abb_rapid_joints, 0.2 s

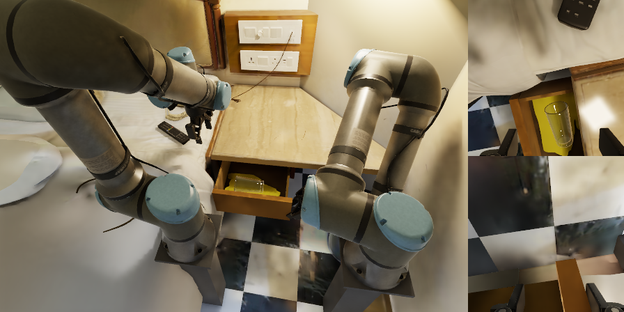R joints 72 -17 146 -207 -56 77, 282 -46 -154, -2 57 -82, -99 11 10, 60. L joints 78 -94 137 -133 -96 -89, 371 287 154, -1 -7 -100, 98 -22 0, 77. Camera -338 3 851, 65 17 -74, 16 -98 -8
T_ROB_R: MoveAbsJ [72.3,-16.6,146.1,-206.9,-56.1,77.1], vmax, fine, tool0;
T_ROB_R: g_MoveTo 60.4;
T_ROB_L: MoveAbsJ [78.5,-93.5,137.0,-132.6,-95.5,-89.0], vmax, fine, tool0;
T_ROB_L: g_MoveTo 77.4;

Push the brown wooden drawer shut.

T_ROB_R: MoveAbsJ [72.6,-12.6,142.9,-217.5,-53.1,80.6], vmax, fine, tool0;
T_ROB_R: g_MoveTo 60.1;
T_ROB_L: MoveAbsJ [88.2,-87.1,130.0,-130.7,-94.3,-71.6], vmax, fine, tool0;
T_ROB_L: g_MoveTo 78.2;
